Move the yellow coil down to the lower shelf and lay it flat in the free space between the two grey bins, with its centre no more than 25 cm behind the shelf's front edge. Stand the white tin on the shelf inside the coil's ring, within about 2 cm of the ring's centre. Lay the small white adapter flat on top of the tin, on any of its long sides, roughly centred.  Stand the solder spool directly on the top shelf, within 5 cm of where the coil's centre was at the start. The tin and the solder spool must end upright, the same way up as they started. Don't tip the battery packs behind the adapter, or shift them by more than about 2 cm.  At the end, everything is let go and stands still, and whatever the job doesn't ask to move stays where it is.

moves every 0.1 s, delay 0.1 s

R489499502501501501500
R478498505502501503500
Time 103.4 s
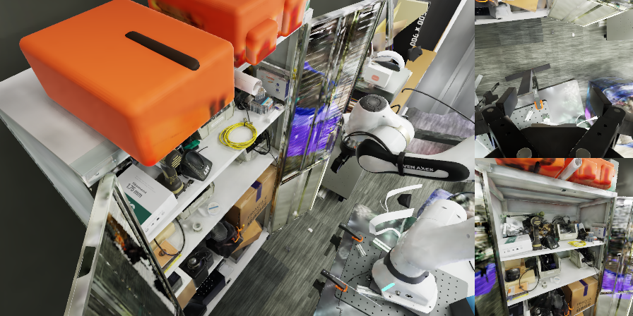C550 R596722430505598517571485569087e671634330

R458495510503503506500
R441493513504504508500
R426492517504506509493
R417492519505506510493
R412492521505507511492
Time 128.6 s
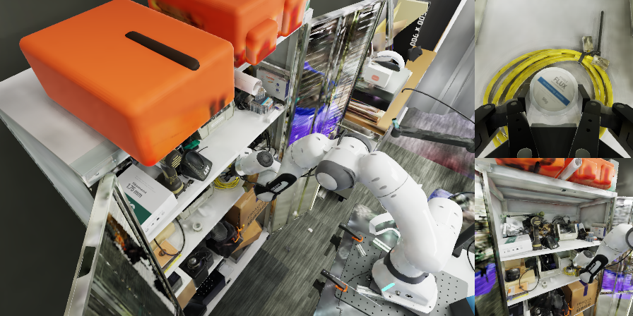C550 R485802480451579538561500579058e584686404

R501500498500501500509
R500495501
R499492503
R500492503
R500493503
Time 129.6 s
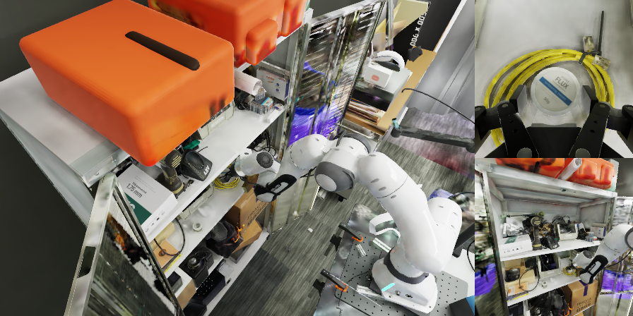C550 R484801480451578538562500579069e583686403

R512472482499499499500
R516466469499498499500
R519473447498496498500
R522482429498494497500
R520491416497493497500
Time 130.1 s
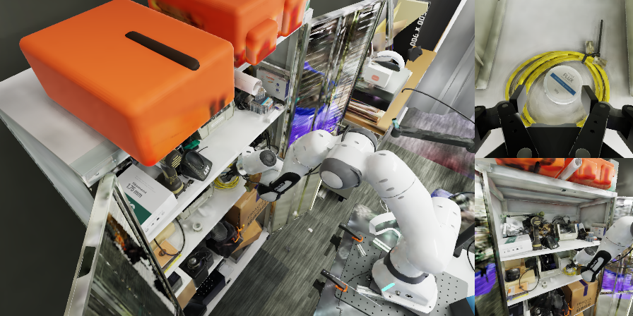C550 R486793472450578538560500580069e584676399

R517496412497492497500
R508497413497492497500
R499497417498491497500
R488496421498490497500
R480497425499490497500
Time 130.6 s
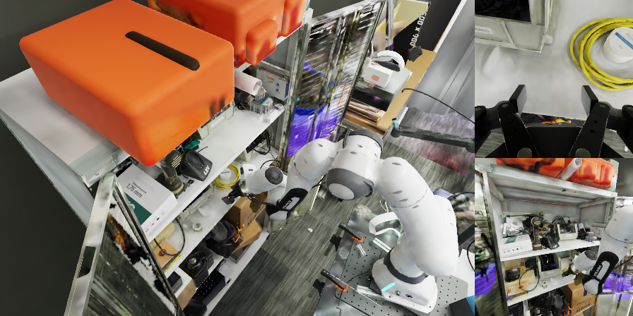C550 R488792444449581530552500586069e581665385

R475497428499489497500
R473499430500489496500
R474501436500490495500
R476502441500491495500
R480501455500492496505
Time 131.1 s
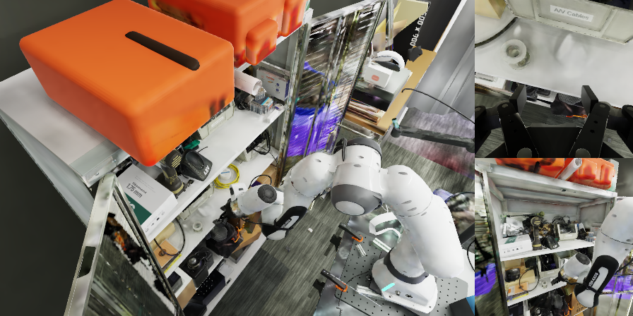C550 R479790415447582522540502592069e579662372

R482501466500494496505
R487501483501496497500
R491501494501497498500
R494502499501498498500
R495503501501498498500
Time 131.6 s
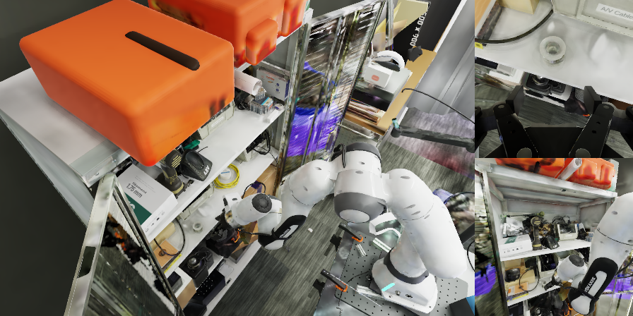C550 R474790402448583518534502594074e578662367

R495503501501498498500
R495503501501498498500
R495502501
R496502500
R497502501
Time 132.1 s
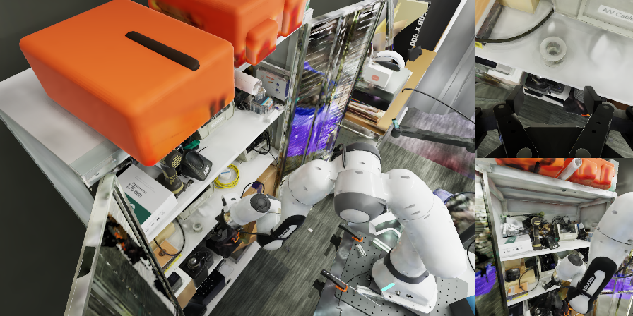C550 R473790402449584518533500594074e578662367

R499502501
R500502501
R500502501
R499502500
R499502500
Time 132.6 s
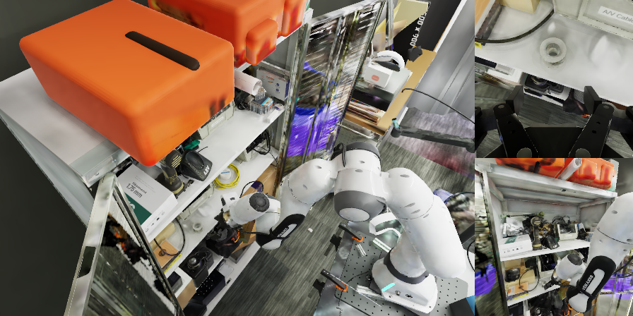C550 R473790402449584518533500595074e578662368

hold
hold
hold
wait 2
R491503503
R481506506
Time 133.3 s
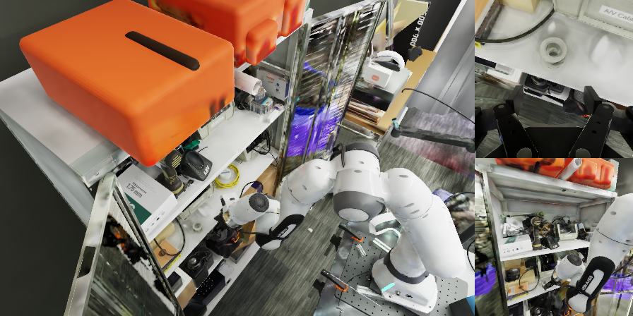C550 R473791402449584518532500595074e577663368

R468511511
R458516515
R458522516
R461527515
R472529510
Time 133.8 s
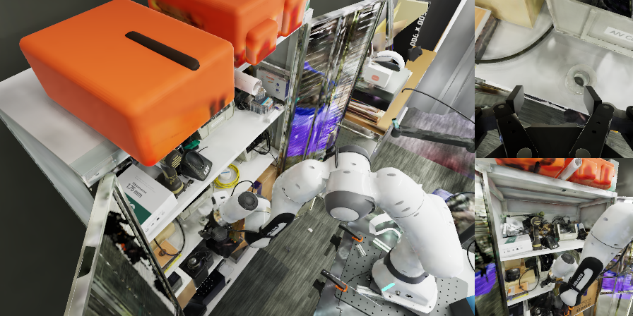C550 R462794406449584517533501594074e574669372

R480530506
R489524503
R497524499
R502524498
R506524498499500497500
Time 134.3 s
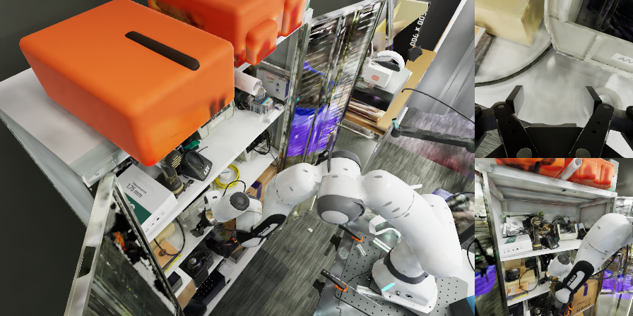C550 R455796408446582518533500595074e571677374

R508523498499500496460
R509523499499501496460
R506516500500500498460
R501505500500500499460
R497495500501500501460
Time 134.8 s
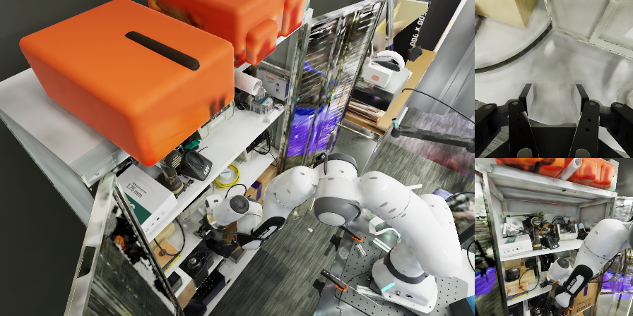C550 R457803408449584517533500594049e570680375

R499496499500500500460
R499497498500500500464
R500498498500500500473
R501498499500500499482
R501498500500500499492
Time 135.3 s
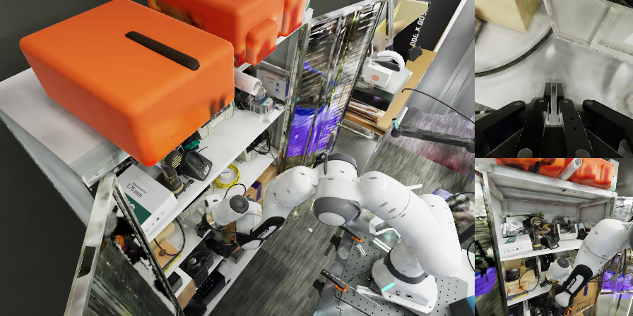C550 R456803408449584517533501594008e570680375

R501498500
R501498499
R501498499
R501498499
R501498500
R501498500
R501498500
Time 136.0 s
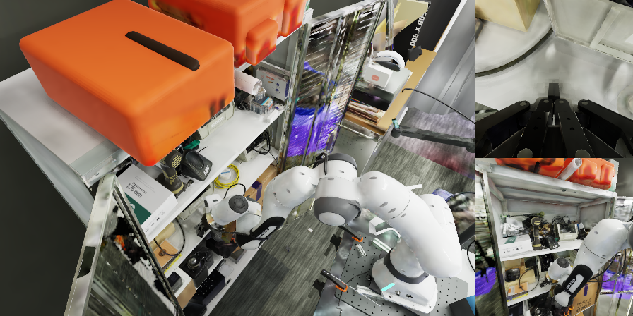C550 R456803408449584517533500594000e570680375

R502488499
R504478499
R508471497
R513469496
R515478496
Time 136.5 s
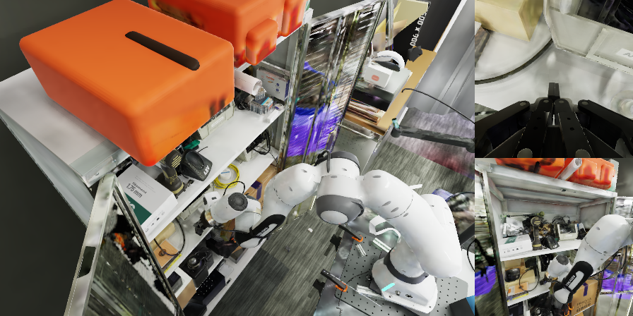C550 R455797408448584518533500594000e571677374

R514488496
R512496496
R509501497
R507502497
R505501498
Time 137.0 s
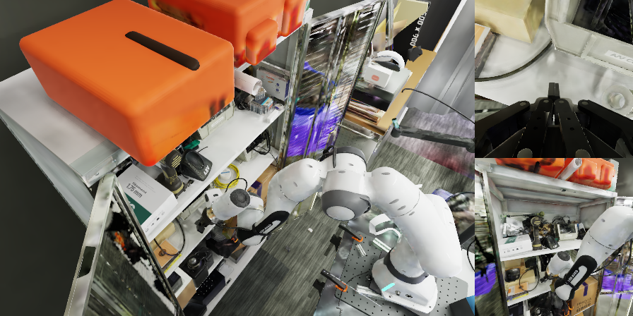C550 R457792407449584518533500594000e573672374

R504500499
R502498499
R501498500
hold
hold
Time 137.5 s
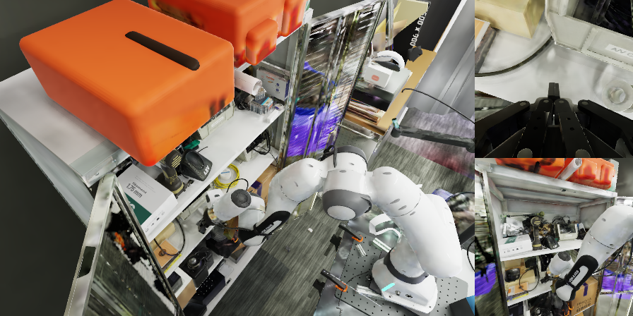C550 R459793407450585517533500594000e574671374

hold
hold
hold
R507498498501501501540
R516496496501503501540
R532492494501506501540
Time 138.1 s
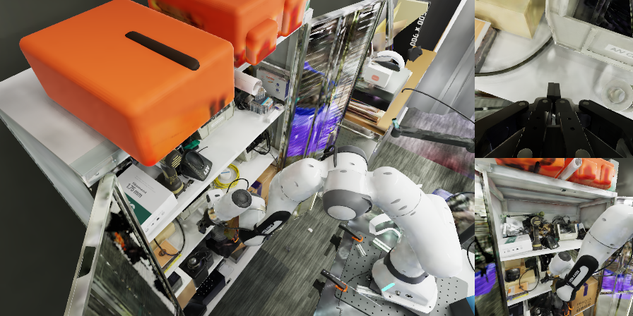C550 R459793407449585517533500594002e574671374

R545489493499510500539
R554487497498513500540
R557487501498515500533
R550488504498515500537
R542491504498513501529
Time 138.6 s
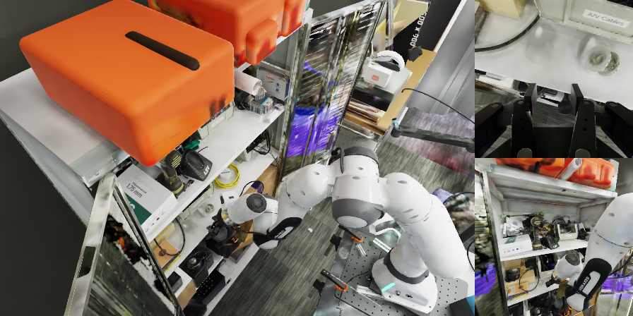C550 R472791406451584523539498592044e576663365

R526493501498509501520
R514495500498507501512
R505497501498505501500
R500497501499504502500
R498497501499504502500
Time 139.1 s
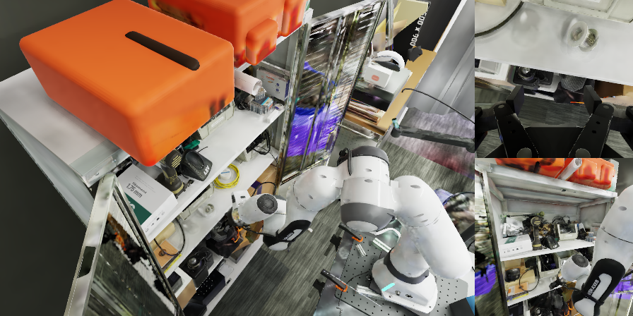C550 R483789407453585526546498589073e579658360

R497498501499504502500
R497498500499503501500
R497499500
R498500501
R498500501
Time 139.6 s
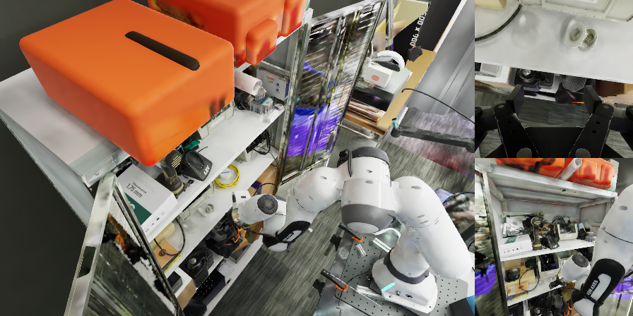C550 R483788407453584527549500587073e579658359

R498500501
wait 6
R500502501
R501502501
R501502501
hold
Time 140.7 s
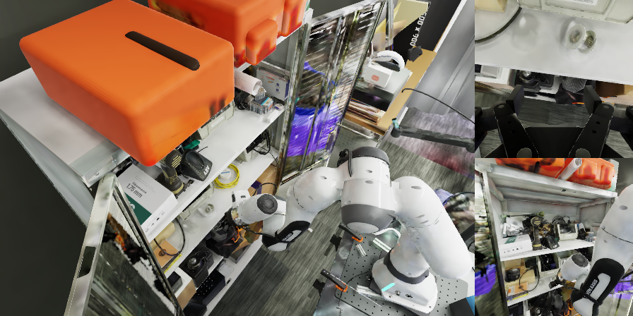C550 R483788407453584527550500587073e579658359

hold
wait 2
R499501501500497497500
R499501501501494494500
R499501501502489488500
R499500502504484484500
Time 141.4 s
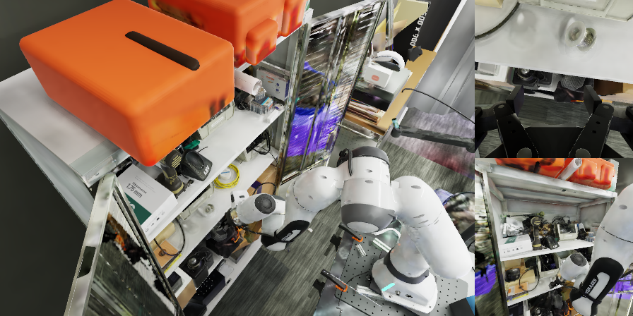C550 R483789407456586526548498587073e579658360

R499497504506479479494
R498494505509476476494
R498493505512473475492
R497494504514471475500
R497497504517469476495
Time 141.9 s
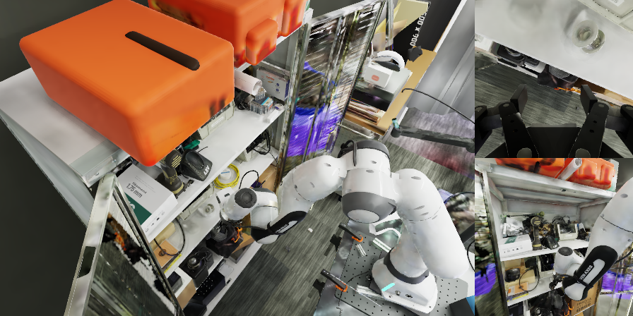C550 R483790409475593527523479595066e581657364

R497500505519468477500
R491502511521468479500
R485504517523468481500
R474505528523469484500
R466505536522471487500
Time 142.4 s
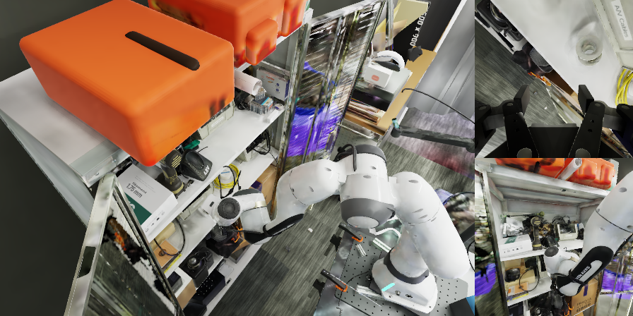C550 R481788411488590542480457588062e579659362

R465505536518476490500
R467504533515480492500
R476504522510486495500
R483503512507491497500
R490503506504494498500
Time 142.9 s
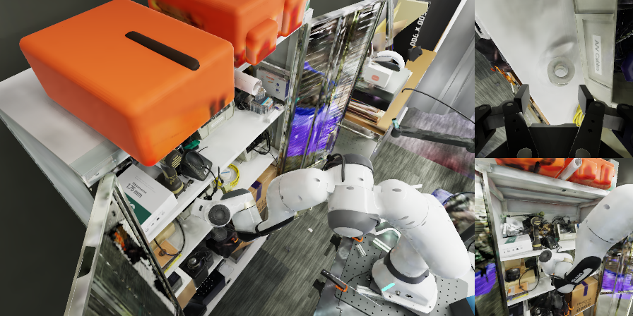C550 R472789421486583554456446572062e573667361

R494502503503496498500
R496501502502496499500
R497501502502497499500
R498502501501497499500
R498502501
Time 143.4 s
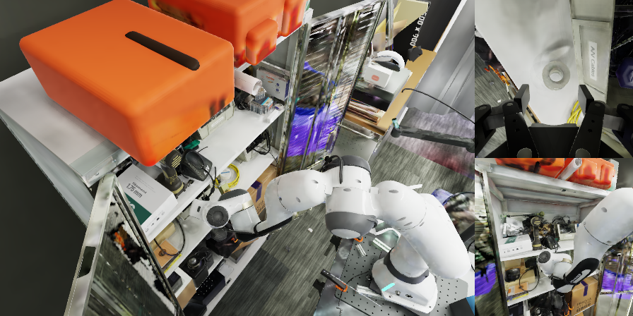C550 R471789422486582556453445569062e572669361

R499502500
hold
hold
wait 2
R497508506
R494516512
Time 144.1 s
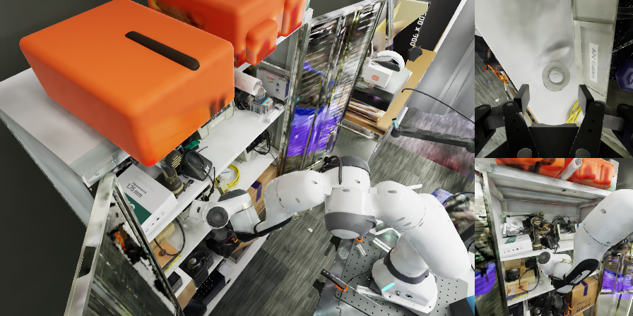C550 R470790422485581556452445568062e572670361

R493522516
R491526516
R491525513
R490522509
R491515504
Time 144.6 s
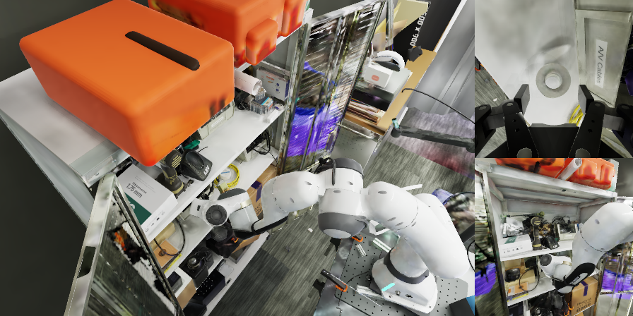C550 R470795428486581557451444568062e570675364

R492509500
R494504497
R495502496
R497501496498500501460
R499501498499500501460
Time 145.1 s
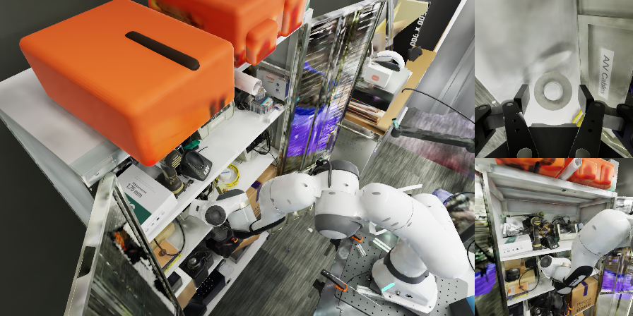C550 R468799430485581557451444567061e568679365

R500501499499501501460
R501501499499501500460
R502501499499501500460
R502501499500501500460
R502501499500500500460
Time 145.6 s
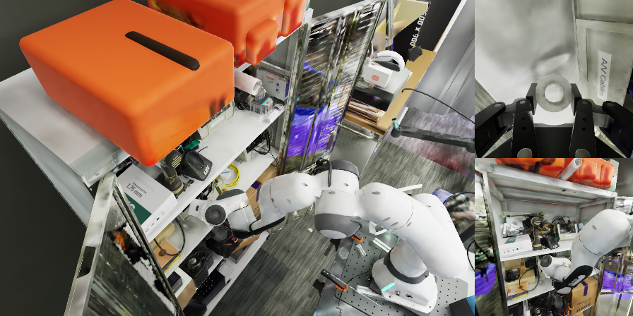C550 R467799429485581556452444568041e568679365

R502501499
R502501499
R502501499
R502501499
R504493496
R507484493
R511479489
R516474485
R514475488
R512478492
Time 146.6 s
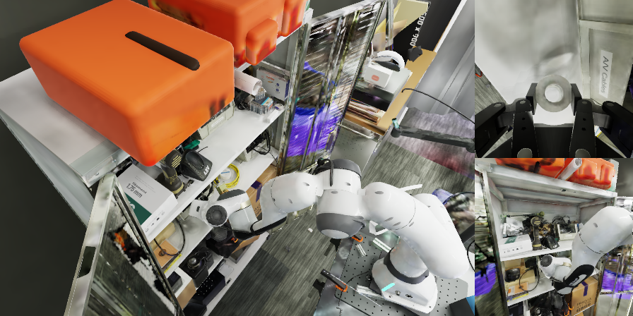C550 R468797427484582555452445568041e569677364

R510482496
R508486499
R506487501
R504489500
R502491500
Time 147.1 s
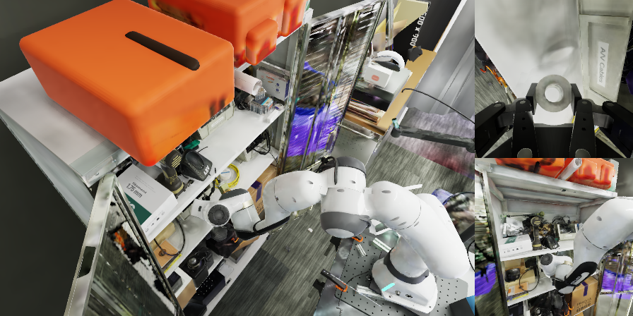C550 R471794425485582555451445568041e571673363

R501495500
R501498500
hold
hold
R499501501
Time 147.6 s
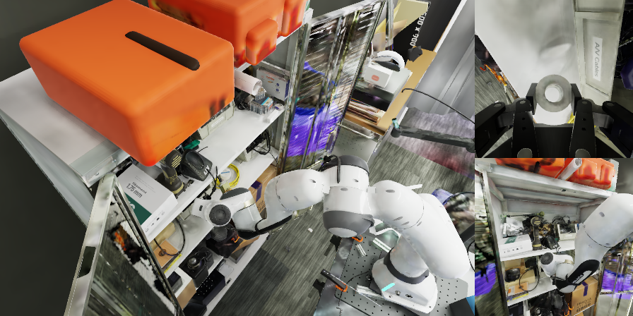C550 R471792425484582556452444568041e572670362

R499501501
R498501501
R498501501
R498501501
R498501501
R499501501
R498501501
R498501501
R498501501
R498501501
R498501501
R498501501
hold
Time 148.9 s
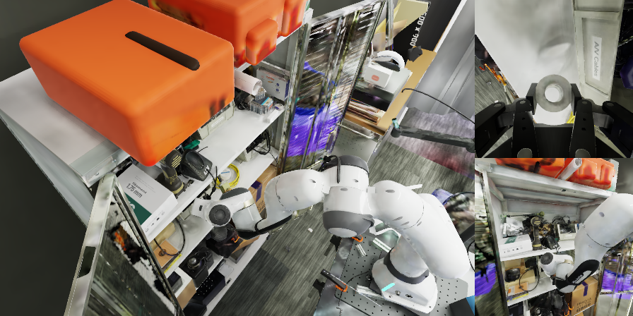C550 R471792425485581556452444568041e571671362

hold
hold
hold
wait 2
R511499496497504501490
R522498492494507502490
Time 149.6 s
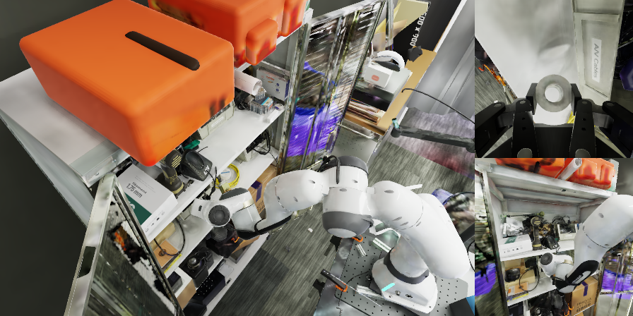C550 R471792425485581556452444568041e572671362

R542497485490513504490
R560494477485517506490
R575485471481521510490
R585476466478524513490
R587461470476526515490
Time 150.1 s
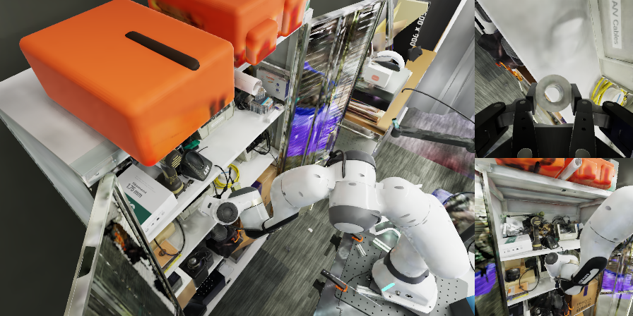C550 R483793423489585551468448580041e576663363

R587448475476527516490
R575433485478525517490
R565422491479524517490
R551416497482521517490
R542414501484518516490
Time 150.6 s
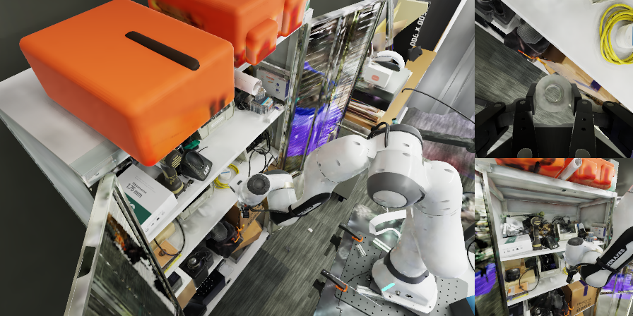C550 R506775422486593535505466594041e597642366

R537414504486516515490
R534416506488515513490
R533417507489514513490
R531418508490513513490
R529420511491513514490
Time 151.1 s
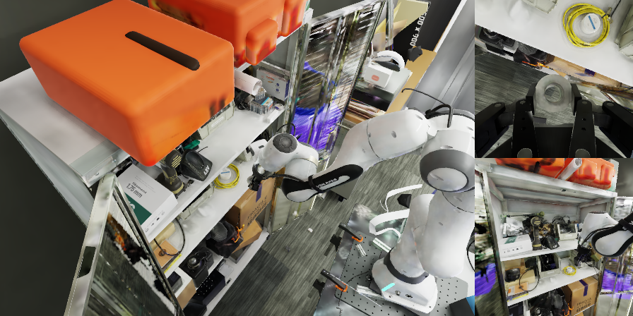C550 R515744429476593527532482593041e623630366

R527422514492513515490
R518431524494513516490
R509439533496513517490
R495458543499511517490
R481472550502510516490
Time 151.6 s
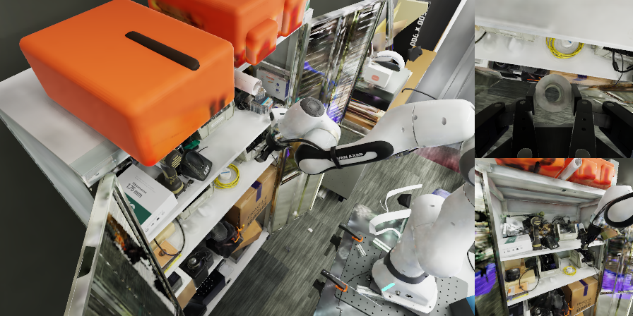C550 R521716440464589526551495586041e639627364

R469489554504508514490
R462501557506507513490
R457508560507506511490
R456510562508506510490
R461514556508505509490
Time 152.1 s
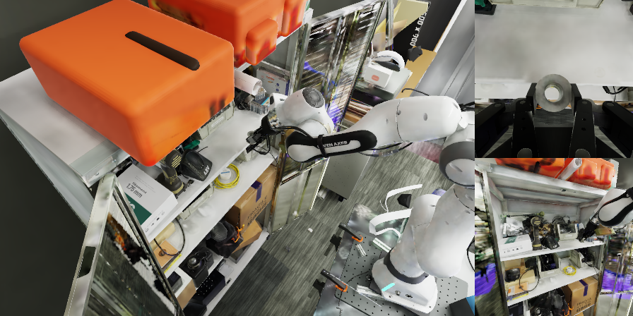C550 R513711455454582534560501580041e633628367

R466516549507504508490
R477518535506502505490
R484517524504501503490
R490515515503500503490
R493512510503499503490
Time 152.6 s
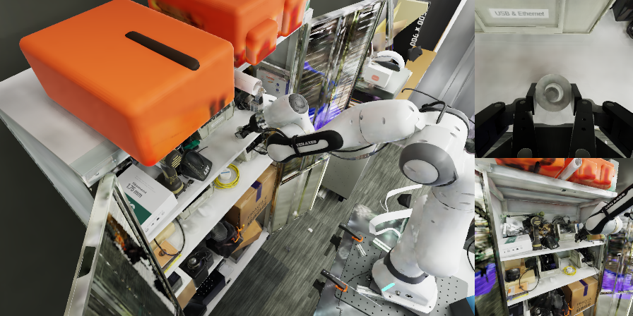C550 R503718469451577541564500577041e616633373

R496507508502499503490
R498502507502499502490
R500502506
R501502505
R501502505
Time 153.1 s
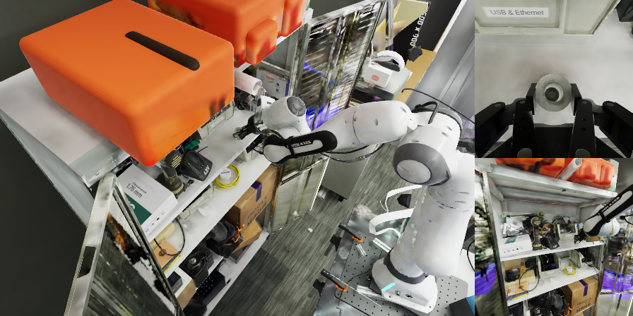C550 R501721471449576541564500577041e613635374

R501502504
R501502504
R501502503
R501502502
R501502500
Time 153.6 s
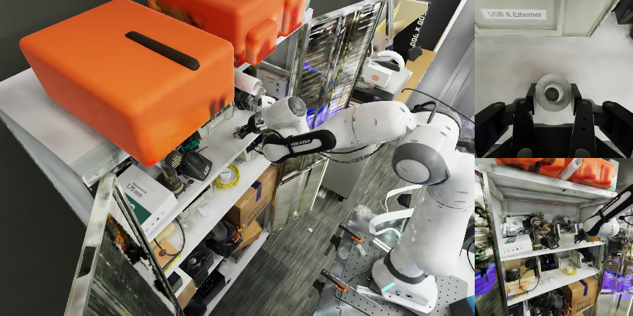C550 R501721472448575542563500577041e613635375

R501502500
R501502499
R501502499
R501502499
R501502499
R501502499
R501502499500500500523
R501502499500500500523
R501502499500500500523
